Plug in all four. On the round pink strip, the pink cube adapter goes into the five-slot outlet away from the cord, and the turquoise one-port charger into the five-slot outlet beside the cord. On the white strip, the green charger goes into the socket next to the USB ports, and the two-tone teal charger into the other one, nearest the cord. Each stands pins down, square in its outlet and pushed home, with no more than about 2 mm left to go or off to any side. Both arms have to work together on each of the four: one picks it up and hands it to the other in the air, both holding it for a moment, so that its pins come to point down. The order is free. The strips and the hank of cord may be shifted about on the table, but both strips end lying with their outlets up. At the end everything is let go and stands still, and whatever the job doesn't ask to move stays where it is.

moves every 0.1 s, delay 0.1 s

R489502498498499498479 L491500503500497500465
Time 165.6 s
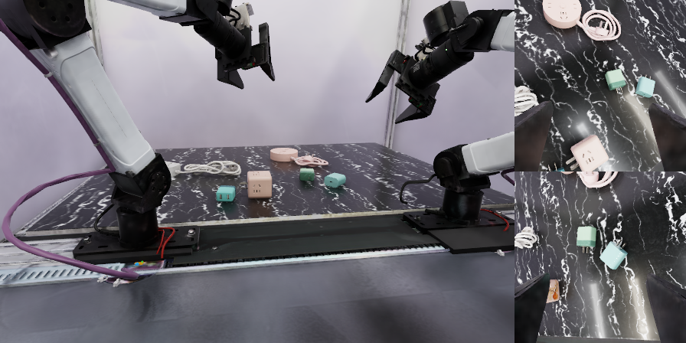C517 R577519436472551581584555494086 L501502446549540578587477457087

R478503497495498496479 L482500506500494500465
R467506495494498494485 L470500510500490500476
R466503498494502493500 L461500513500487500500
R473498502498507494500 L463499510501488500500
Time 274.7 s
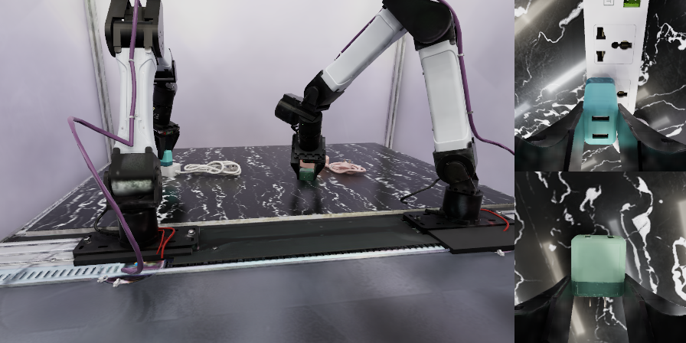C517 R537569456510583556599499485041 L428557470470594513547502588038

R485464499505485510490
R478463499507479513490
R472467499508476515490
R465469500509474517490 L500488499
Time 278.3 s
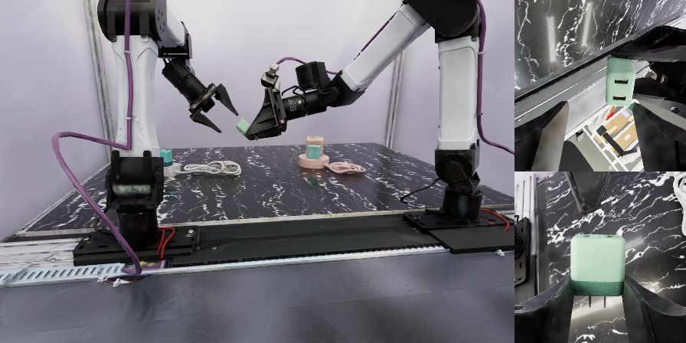C517 R495535438403525498509542590041 L483529442568573497570435529059

L510486493502501494500
R501502500 L509485493501500495500
R501502501 L509485493501500495500
R501502500 L509485492501501495500
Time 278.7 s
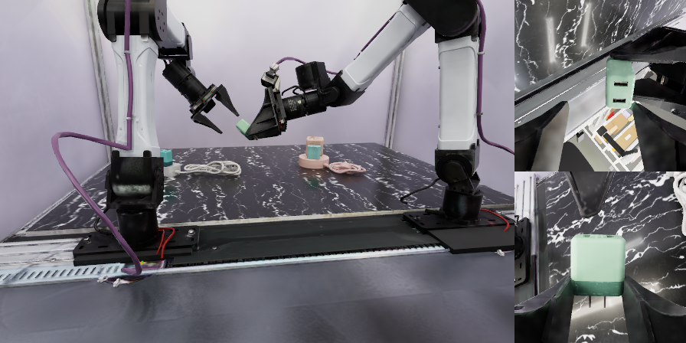C517 R495534438403525498509542590041 L483529443569573498570435529059

L508487493501501495500
L506492495500500497500
L503497497
L501501498
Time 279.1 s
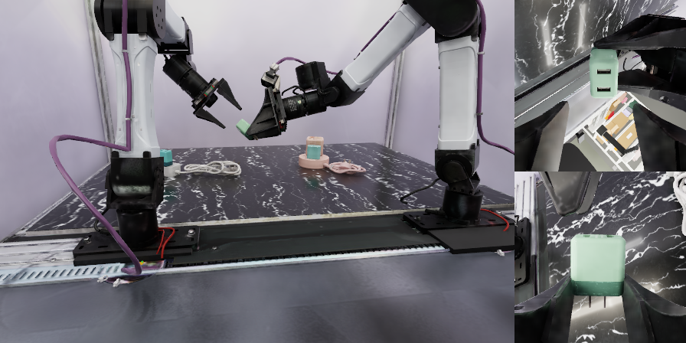C517 R495534438403525498509542590041 L485526441572570499568431526059

hold
hold
hold
hold
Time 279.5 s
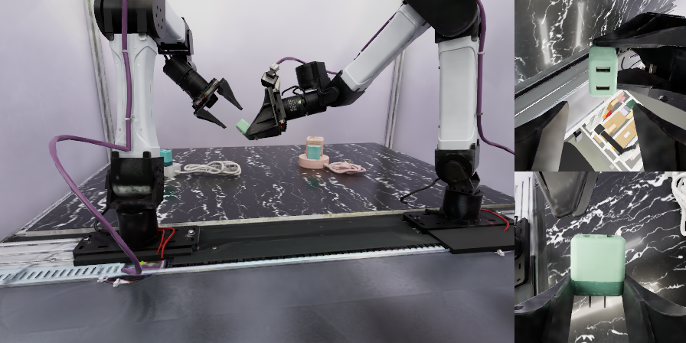C517 R495535438403525498509542590041 L486525441572569499567431527059

hold
L507505502499501500500
L513509504498502499500
L514510505
L514513507
L511515508
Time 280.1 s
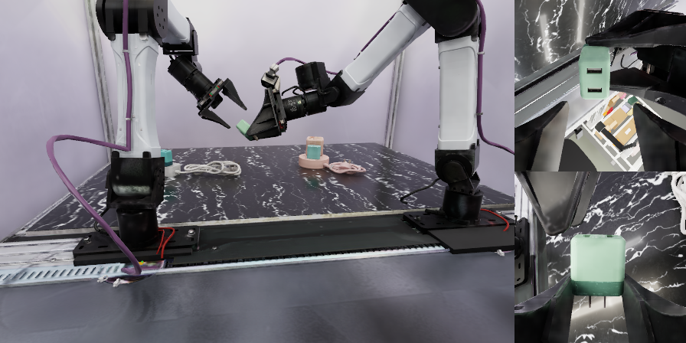C517 R495535438403525498510542590041 L489526440572569496568431526059

L510516508
L509514508
L508513509
L508513509
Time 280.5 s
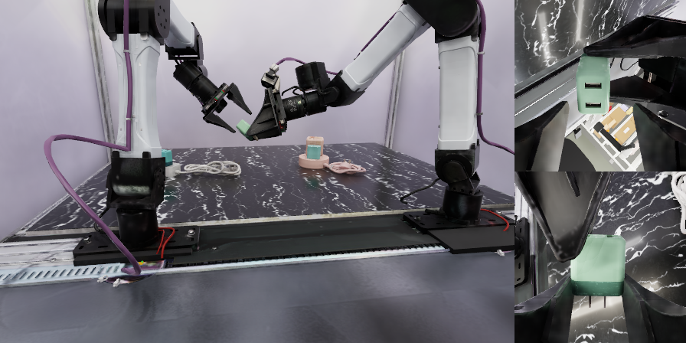C517 R495535438403525498510542590041 L492528440572569496567431527059

L508513508
L507512507501500500500
L504510507
L502508508
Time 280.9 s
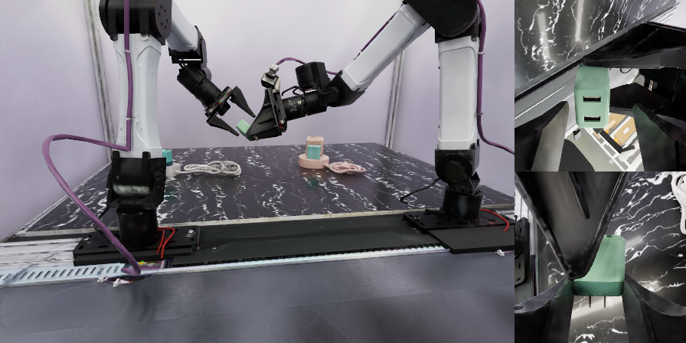C517 R495535438403525498510542590041 L494530440572569496567431527059

L501507508
L500507507
L500507506
L500506506
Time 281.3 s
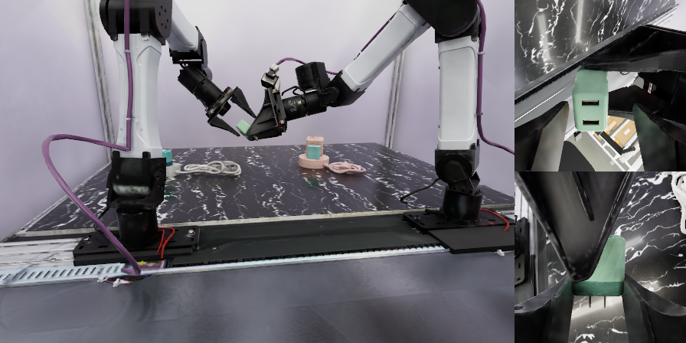C517 R495535438403526498510542590041 L494531441572569496567431527059

L500505504
L500503503
hold
hold
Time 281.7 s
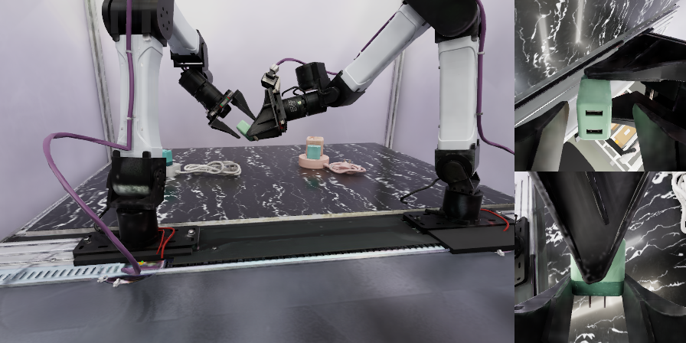C517 R495535438403526498510542590041 L494532442572569496567431527059

hold
hold
L499500500500500500460
L499499500500500500460
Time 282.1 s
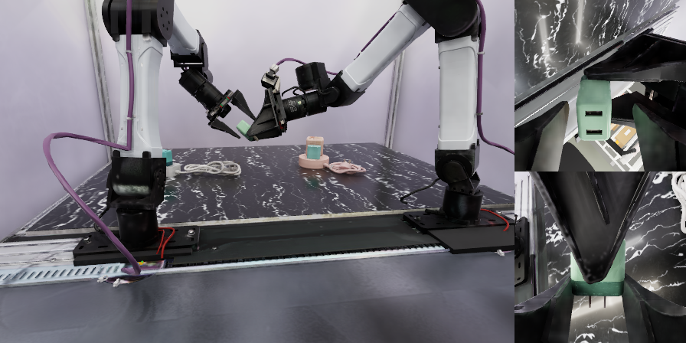C517 R495535438403526498510542590041 L494532442572569496567431527053

L500499500500500500460
L502497499499500498474
L502497499500500498474
L502497499500500498474
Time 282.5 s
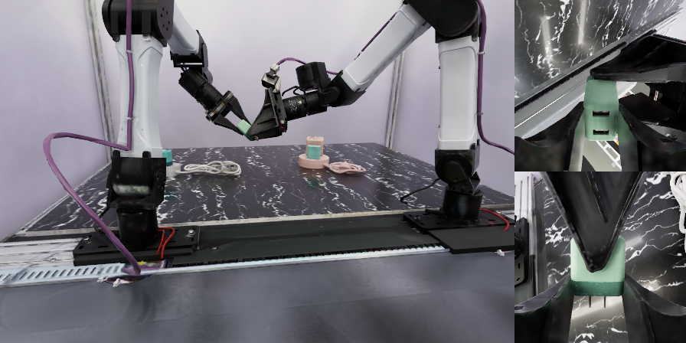C517 R495535438403526499510542590041 L494533442571570496568432527027

L502497499
L502497499
L502497499
L502497500
R499500499500499500524 L502497500
R499500499500499500524 L502497500
R499500499500499500524 L501497500
hold
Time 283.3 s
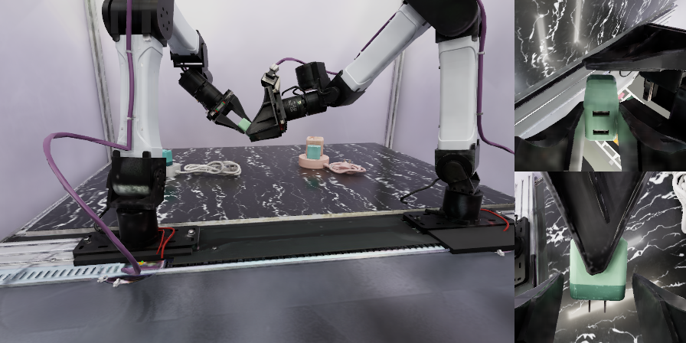C517 R495535437403526498509542590063 L495532442574568496566430527027

R501500503 L497503500
R501500503 L497503500501501503490
R501500503 L497503500501501503490
R501500503 L497503500500500503490
L497503500
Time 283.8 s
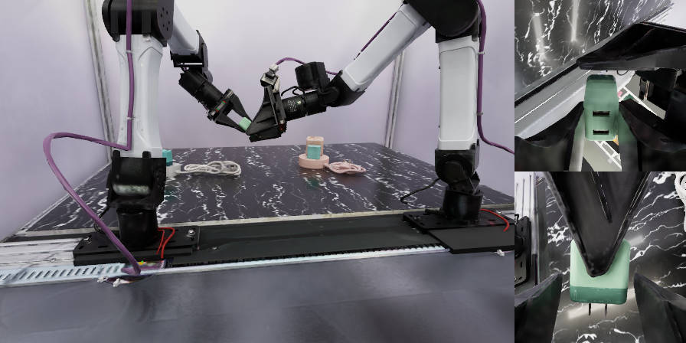C517 R495535437403526498509542590065 L495531442574567496565429527027

R511497502 L497503500
R522495503 L498502500
R535492503 L498501500
R545489501
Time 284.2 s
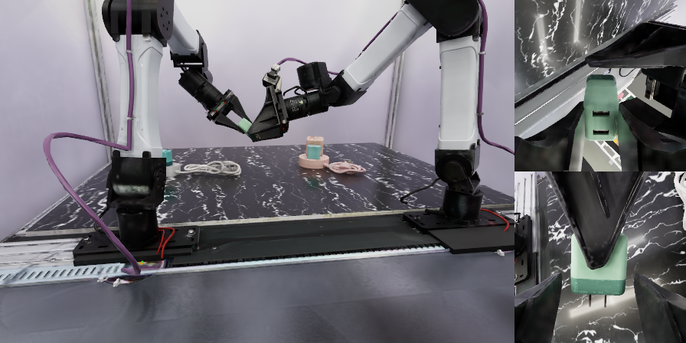C517 R498535438403526497509543590065 L494532442573568496567431527027

R542489498
R537492496 L492499504500498503490
R533497495 L484499508500495506490
R524502494499498497500 L471499515501490511490
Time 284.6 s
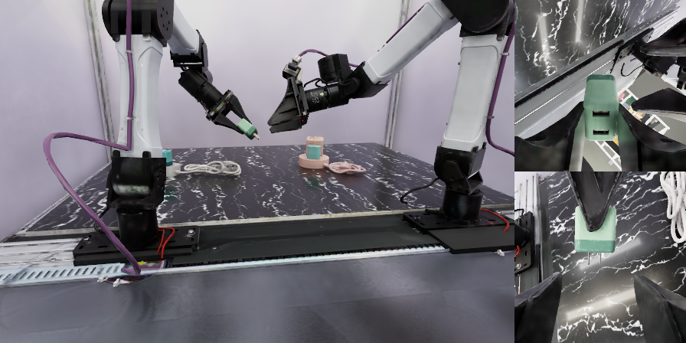C517 R509529439403524500510542590065 L494532442572570496568432528027

R515504494499498497500 L460500519500486515490
R507505493499498498500 L466501516499487512490
R505506494 L464500516498486513490
R504505496 L462501515497486514490
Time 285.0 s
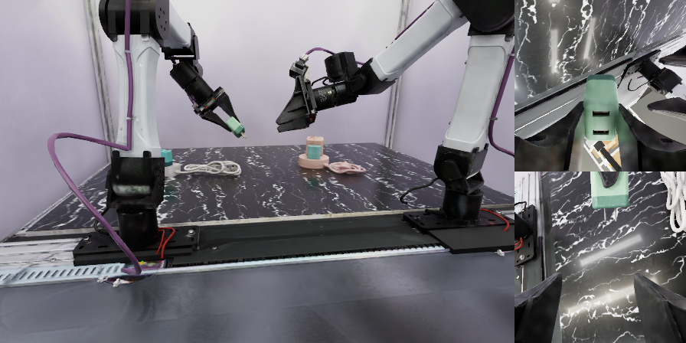C517 R513529439403525498509542590065 L485532447563577504573439532027

R504505496 L465501515497486513490
R503504497 L459502518497484514490
R503502499 L457505517496483515490
R501500500 L461505516496485514490
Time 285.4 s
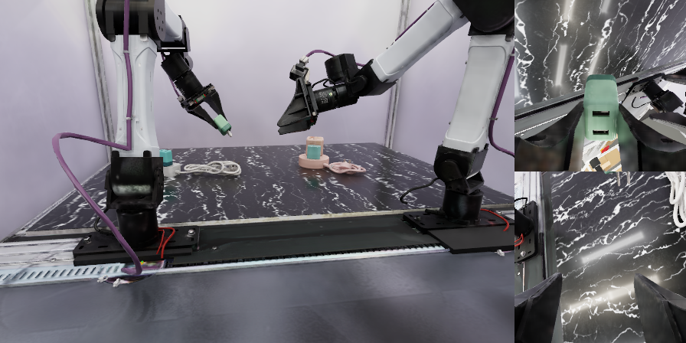C517 R514530438403526497509543590065 L475531451552585511576448540027

L457505517497484515490
L455505518497483516490
L459505516497484514490
L456506518497483515490
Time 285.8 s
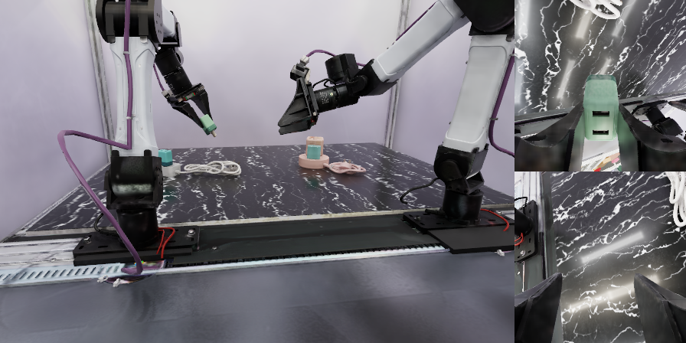C517 R514530438403526497509542590065 L464531457538591516577459550027

L454506518497483516490
L458506516498484514490
L455506517498483515490
L452506517498482516490
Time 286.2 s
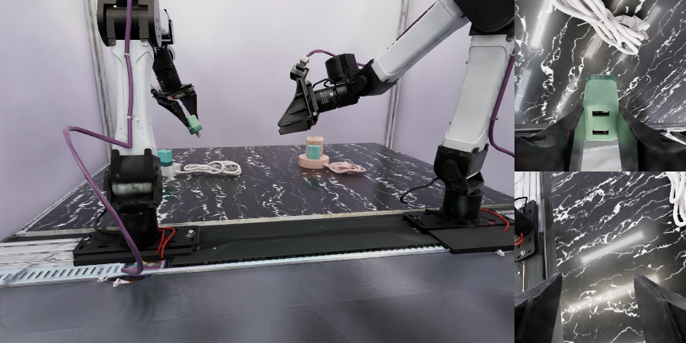C517 R514530438403526497509542590065 L453532462523595519575470559027

L456505518499483515490
L454507518499482516490
L452507517498482516490
L456506516499483515490
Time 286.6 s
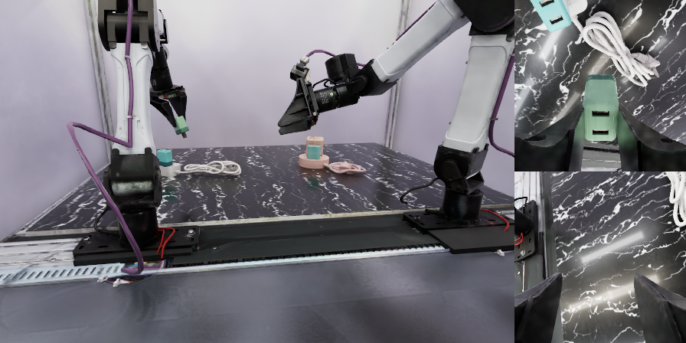C517 R514530438403526497509542590065 L442533467508598520570480568027

L453508517499482516490
L452509515499481517490
L456507515500483516490
L458509514500483515490
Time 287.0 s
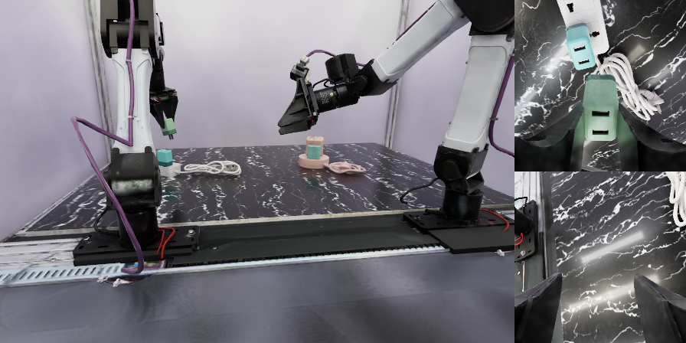C517 R514530438403526497509542590065 L432535472493598519564490576027

L461509512500484514490
L464509512501485513490
L467508511502486512490
L473505508502489510490
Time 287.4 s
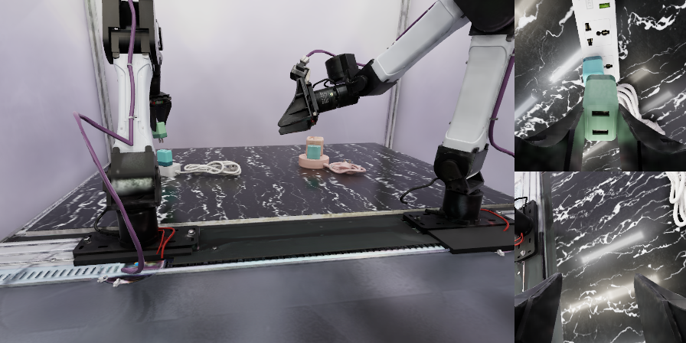C517 R514530438403526497509542590065 L425537474481597516557497582027

L477505509503491508490
L480506509504492507490
L481508510504492506490
L481511509503492506490
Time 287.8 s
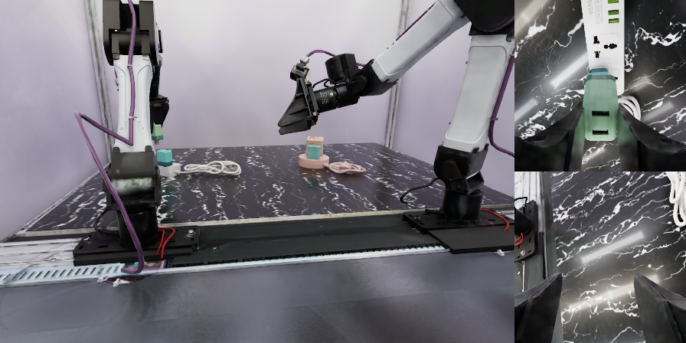C517 R514530438403526497509542590065 L422538475476596515554500584027

L482514506502493506490
L482517505501493506490
L483515504501493505490
L484510505502493504490
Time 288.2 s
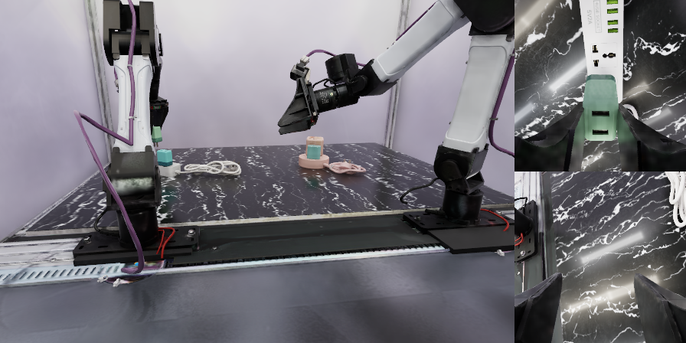C517 R514530438403525497509542590065 L421540476474595516552500585027

L485507504502494504490
L485507503501494504490
L486507502501494504490
L486508502501494504490
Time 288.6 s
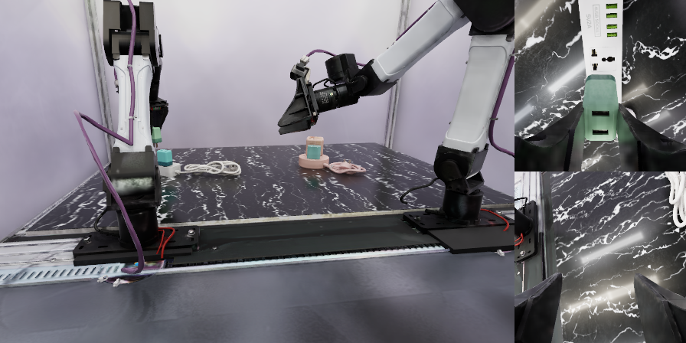C517 R514530438403525497509542590065 L420541477473595516551500586027

L488507502501495503490
L492504502501497502490
L496501502
hold
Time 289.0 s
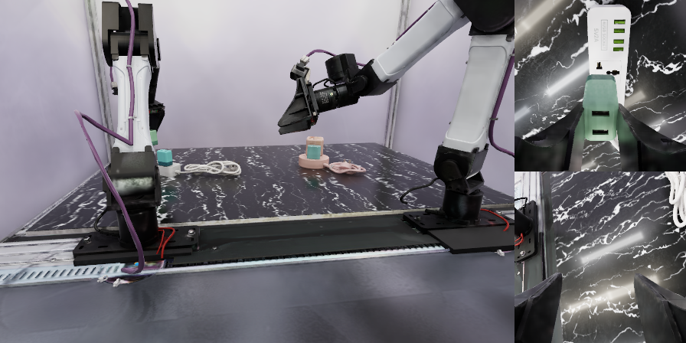C517 R514530438403525497509542590065 L417543477469594516547501588027

hold
L502499499
L502499499
L502499499
L502499499
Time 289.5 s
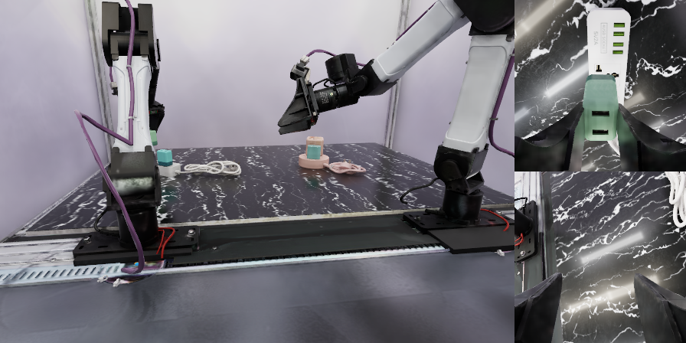C517 R514530438403525497509542590065 L416543477469594516547501588027

L501498500
L501498500
L501498500
L501498500
L502503499
L503507498501500501490
L504512498
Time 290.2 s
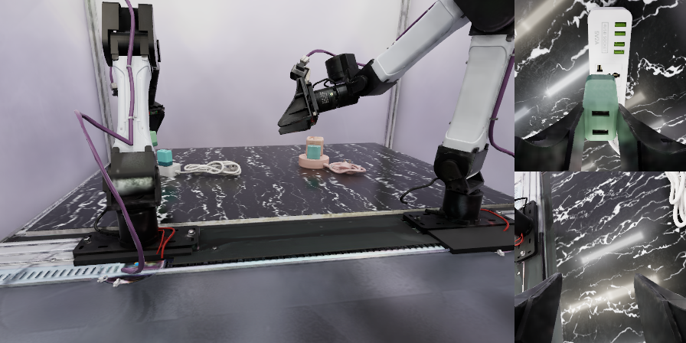C517 R514530438403525497509542590065 L417545477469594515547502588027

L503508500503500503490
L502500505505499503490
L502492507506499504490
L503490508507499503490
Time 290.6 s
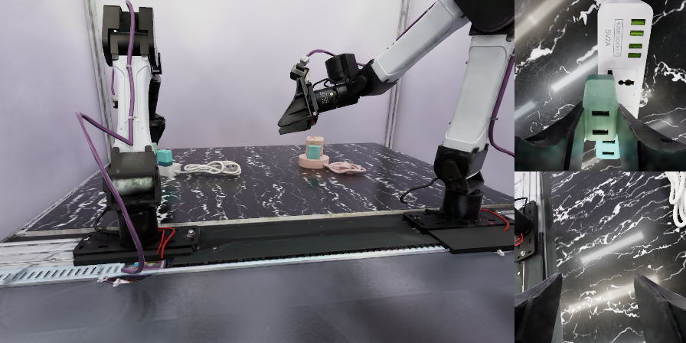C517 R514530438403525497509542590065 L417552474469595511547505588027

L504492506506500503490
L504493504505500502490
L503493504505500502490
L503495504504500502490
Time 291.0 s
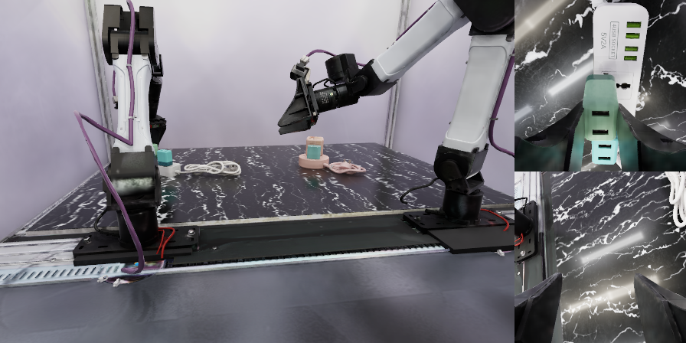C517 R514530438403525497509542590065 L417553475468594513546504589027

L503495504504500502490
L503495504503500502490
L503495504503500501490
L503495504503500501490
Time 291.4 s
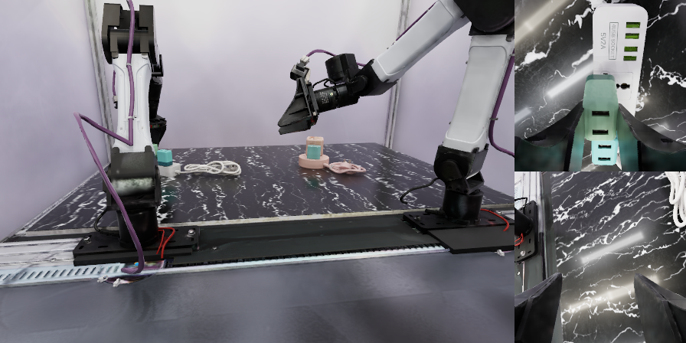C517 R514530438403525497509542590065 L417553475468594514546503589027

L503495504
L503495504
L503495504
L503495503
